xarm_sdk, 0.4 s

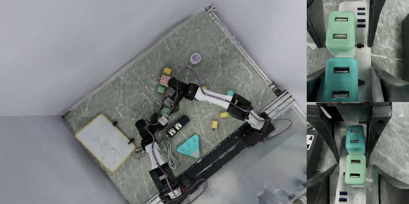R 400 70 61, -21 93 -31, 98 21 -4, 53. L 387 93 19, 17 -90 -39, -98 -18 0, 50. Camera 408 153 1347, 6 -5 -100, -61 -79 0
right.set_servo_cartesian([399.5, 70.2, 61.5, -173.1, -72.0, 95.8])
right.set_gripper_position(491)
left.set_servo_cartesian([387.3, 93.4, 18.5, -179.6, -67.0, -79.8])
left.set_gripper_position(457)

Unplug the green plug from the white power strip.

right.set_servo_cartesian([400.6, 72.6, 48.0, -177.2, -72.5, 99.2])
right.set_gripper_position(117)
left.set_servo_cartesian([367.4, 99.9, -3.6, -184.7, -65.0, -74.7])
left.set_gripper_position(320)
